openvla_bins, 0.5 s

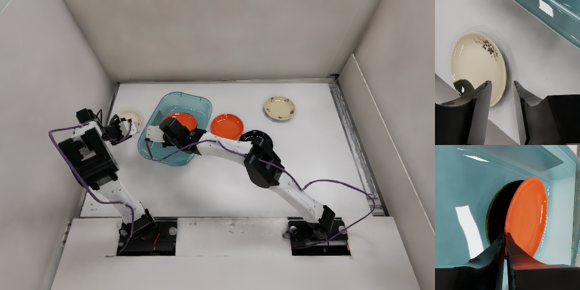R -180 -46 999, -52 -17 84, 8 -99 -15, 4. L -396 -53 1017, 44 -17 88, 35 94 1, 28. Camera 906, -1 -51 -86

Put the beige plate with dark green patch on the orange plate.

127 131 127 128 128 129 0 128 128 128 128 128 128 82
